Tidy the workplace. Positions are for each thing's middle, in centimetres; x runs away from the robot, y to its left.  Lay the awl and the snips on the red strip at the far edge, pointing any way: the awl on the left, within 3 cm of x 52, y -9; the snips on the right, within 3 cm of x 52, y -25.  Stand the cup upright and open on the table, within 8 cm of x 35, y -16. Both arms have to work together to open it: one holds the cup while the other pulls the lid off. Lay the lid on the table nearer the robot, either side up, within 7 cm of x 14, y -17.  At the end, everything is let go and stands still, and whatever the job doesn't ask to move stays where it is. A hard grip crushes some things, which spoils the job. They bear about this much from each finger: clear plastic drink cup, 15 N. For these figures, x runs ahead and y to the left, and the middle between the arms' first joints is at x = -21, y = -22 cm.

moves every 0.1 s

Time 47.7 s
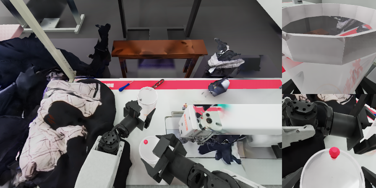C559 R504619268434557550560499580083e629577180 L505631314561519577578500437075e454600166

R498534491499504500500 L500501500500500500506
R497533493500504501500 L500500500500500500512
R498535495500505501500 L500499500500500500512
R498533495500505500500 L500499500500500500508
R497533493500504500500 L498498498
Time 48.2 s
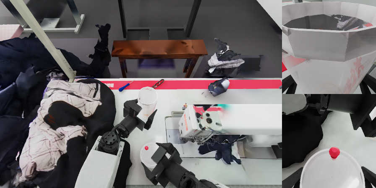C559 R505636265439557554566499575083e624581174 L504631314561520577578500438089e454600166

R497535494500505500500 L496497495
R497530496500505501500e483511485 L496497494
R497529495500504501500e483511485 L491493487
R496528493500503501500 L487491480
R496521496 L481486475
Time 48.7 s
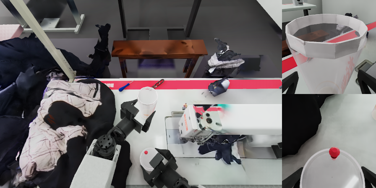C559 R504649264442557558571500571083e618585169 L502627310561518577578500437089e452600162

R497513498 L480485473
R498505499 L481481473
R498502500 L482477474e481493473
R497500500 L489485483e485495482
R497500500500500500507 L492490488
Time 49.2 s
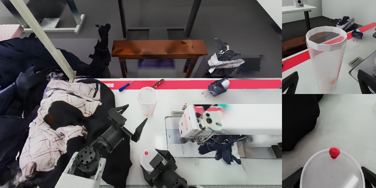C559 R504653263443557559571500570083e617586169 L494617299562519576578500437089e444597150

R497500499500500500507 L493493491
R497496499500500500505 L496494493
R498492499 L500497496
R501485498 L500501498
R504477498
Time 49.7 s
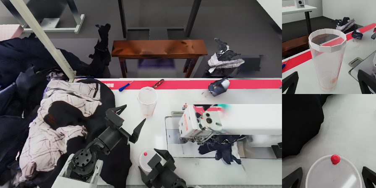C559 R502649263442557558571500571088e617585168 L492615298561519577578500437089e443597148

R509476495
R513481493
R512486491
R509489492
R507491495
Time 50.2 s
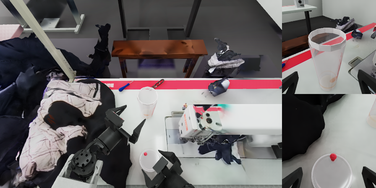C559 R506641260442557558571500571088e623582166 L492615297561519577578500437089e443597148

R507492497e505496492
R506493497e504497492
R505495495
R504495495
R505495496
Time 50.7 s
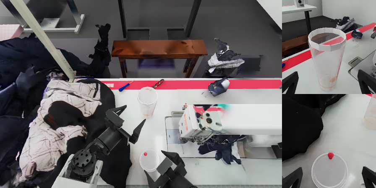C559 R508637259442557559571500570088e625580164 L492615297562519577578500437089e443597148

R504495496
R503498498
R502500499
R502501499
R502501500
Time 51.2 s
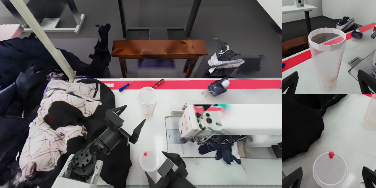C559 R509636258442557559571500571088e626580164 L492615297562519577578500437089e443597148

R502501500
hold
hold
hold
hold
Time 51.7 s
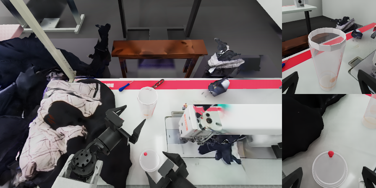C559 R509636258442557558571500570088e626579164 L492615297562519577578500437089e443597148

hold
hold
hold
hold
hold
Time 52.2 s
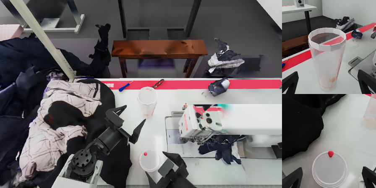C559 R509636258442557559571500570088e626579164 L492615297562519577578500437089e443597148

done
